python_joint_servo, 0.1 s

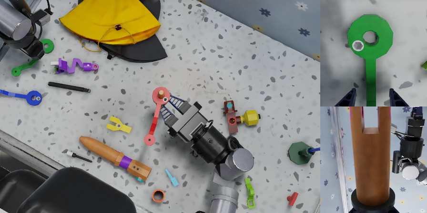R joints -26 -19 17 -59 -128 66 -24, 401 18 172, 26 96 0, -96 26 0, 22. L joints -54 75 -74 -70 96 58 89, 353 449 46, 0 -1 -100, -12 -99 1, 37. Camera 191 -101 1317, 16 9 -98, 48 -87 0
right.servo_j([-0.460, -0.331, 0.292, -1.026, -2.229, 1.161, -0.419])
right.gripper.move(0.022)
left.servo_j([-0.946, 1.313, -1.295, -1.229, 1.668, 1.021, 1.554])
left.gripper.move(0.037)

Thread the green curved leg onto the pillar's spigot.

right.gripper.move(0.000)
left.servo_j([-0.933, 1.282, -1.301, -1.189, 1.663, 1.002, 1.570])
left.gripper.move(0.038)
